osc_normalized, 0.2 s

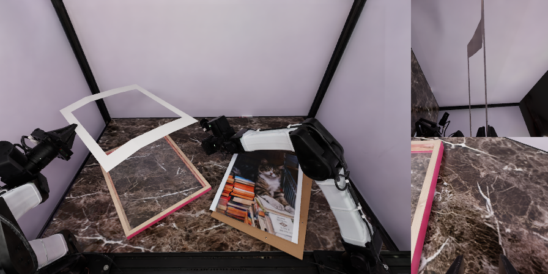R 458 16 66, 64 43 -64, 54 -84 -2, 34. L 310 435 286, 91 -39 13, -8 13 99, 1. Camera -177 16 671, 75 1 -66, 0 -100 -1

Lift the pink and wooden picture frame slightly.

[0.002, 0.147, -0.037, 0.009, -0.023, 0.022, 0.16, 0.003, 0.000, -0.005, 0.000, 0.000, 0.000, 1.00]
